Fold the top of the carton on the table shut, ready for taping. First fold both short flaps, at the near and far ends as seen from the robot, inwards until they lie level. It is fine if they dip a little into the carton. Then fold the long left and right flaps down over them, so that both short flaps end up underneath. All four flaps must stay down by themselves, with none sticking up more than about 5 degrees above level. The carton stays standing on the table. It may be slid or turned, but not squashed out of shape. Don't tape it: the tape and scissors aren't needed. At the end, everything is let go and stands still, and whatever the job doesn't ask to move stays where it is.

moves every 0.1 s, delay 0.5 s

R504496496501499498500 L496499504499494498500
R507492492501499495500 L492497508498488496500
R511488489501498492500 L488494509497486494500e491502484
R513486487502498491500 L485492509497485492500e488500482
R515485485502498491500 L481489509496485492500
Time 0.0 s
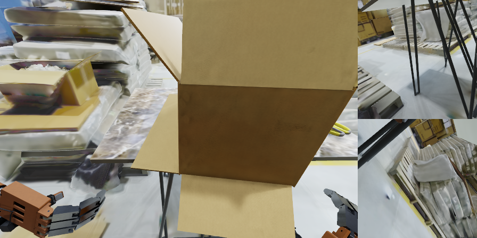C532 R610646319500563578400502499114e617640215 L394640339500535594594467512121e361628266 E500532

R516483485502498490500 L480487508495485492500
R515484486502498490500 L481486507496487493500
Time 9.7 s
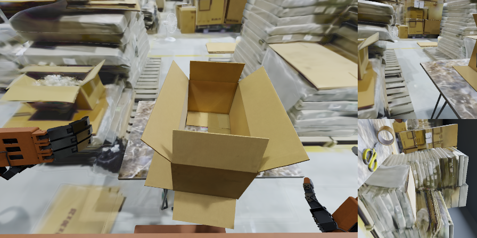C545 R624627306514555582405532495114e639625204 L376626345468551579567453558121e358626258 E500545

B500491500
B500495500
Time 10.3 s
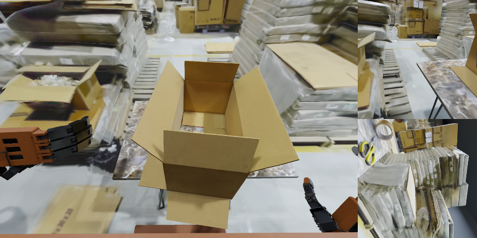C545 R624627306514555582405532495114e639625204 L376626345468551579567453558121e358626258 E500545

R498484525501497495500 L514486502499504500500
R497475537501496492500 L520479502499506500500
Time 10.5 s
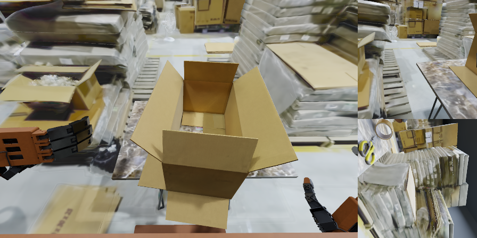C545 R624627306514555582405532495114e639625204 L376626345468551579567453558121e358626258 E500545

R496469545501495490500 L524474502499507499500
R495464551501495489500 L528470503500507499500
R494461556500495489500 L531468502500508499500
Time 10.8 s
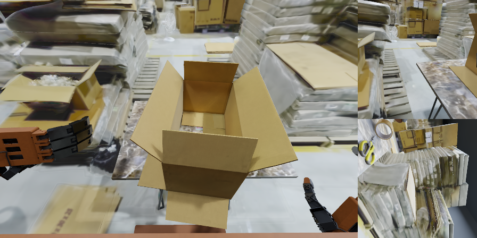C545 R624627307514555582406533495114e639625205 L377626345468552579567453558121e358626258 E500545

R492458559499495489500 L534465500500509499500
R491456561498495489500 L536463500500509500500
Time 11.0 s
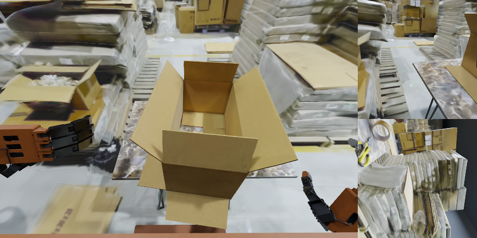C545 R623623314515554583407537492114e642625208 L380623346471553580569454556121e358625261 E500545

R489456562497494489500 L538463498500509500500
R488456561495494490500 L540463497501509500500
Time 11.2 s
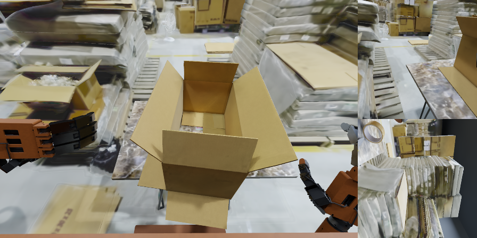C545 R622618321515553583410542490114e644625212 L384619346474554580571454554121e358624264 E500545

R486458559493494492500 L542464495501509501500
R483461558492493494500 L542465493500509502500
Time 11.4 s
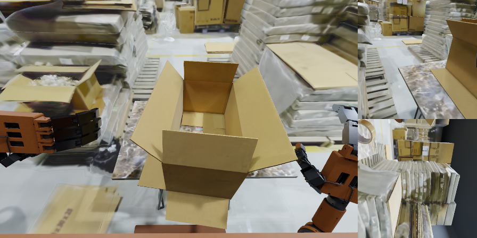C545 R620607336517551584415551485114e649625220 L393610346481555582574454548121e359621270 E500545

R478467555491492495500 L544467491500509502500
R475471552489492497500 L545469489501509503500
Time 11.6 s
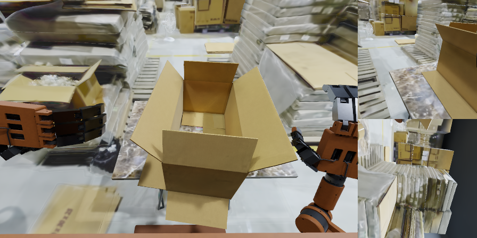C545 R618598350518552584421558481114e652624228 L401603346487555582578454543121e360618276 E500545

R471480549487491499500 L547475486501508505500
R467487546486490501500 L548479485501508507500
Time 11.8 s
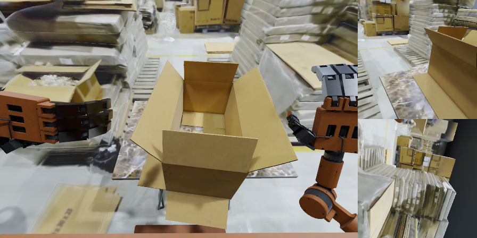C545 R615589363518554582426562475114e654623236 L410595345492555583580454538121e362615282 E500545

R465498542484489502500 L547485484501507508500
R463505539483487503500 L547489483502506509500
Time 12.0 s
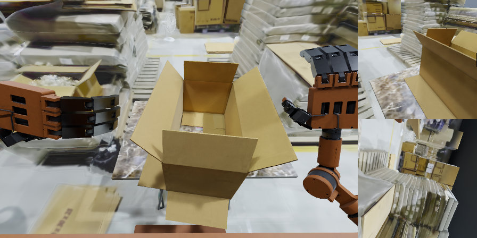C545 R611581375516559579430564467114e654622245 L419588343497556583584456533121e365611288 E500545

R463511535483487505500 L547493481502506510500
R464515532482487506500 L546496480503505510500
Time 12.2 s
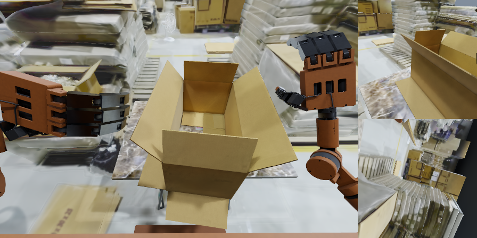C545 R605576386512565575434562457114e652621255 L429582340501556583587458527121e369607294 E500545

R464519528481486508500 L543500481504504510500
R465521525480486509500e464491534 L541502481504503511500
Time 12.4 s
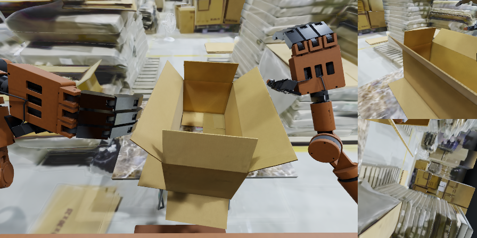C545 R597574395506574567438556445114e648621264 L439579337502556583590463522121e374603299 E500545

R469520522480487509500 L539505481505502511500
R473520520480488509500 L537507481506501509500
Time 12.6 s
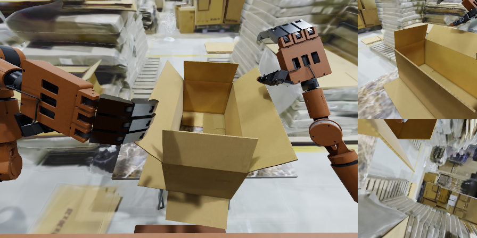C545 R590576404498582557442546433114e642621273 L450577333502555583594470518121e379599304 E500545

R475517516480490510500 L532509483505500508500
R478515513481491510500 L528510484504500508500e533495501
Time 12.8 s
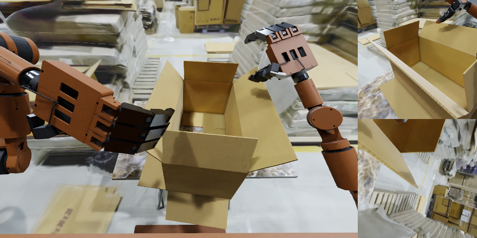C545 R582581410489589545448533421114e633621280 L459577329501553584596477514121e386595307 E500545

R482512511485492508500 L522511488504500506500e530499499
R486508509487494507500 L518510490503500505500
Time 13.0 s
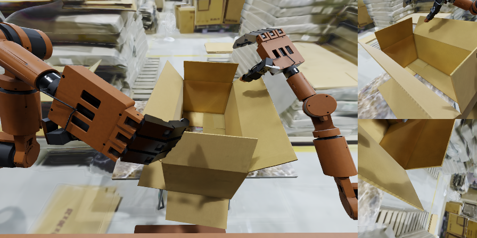C545 R575585416478593528455516412114e626619287 L468578324498551586598485511121e392592310 E500545

R492503504493497503500 L509505495501500503500
R498500501e494497503 L502500499
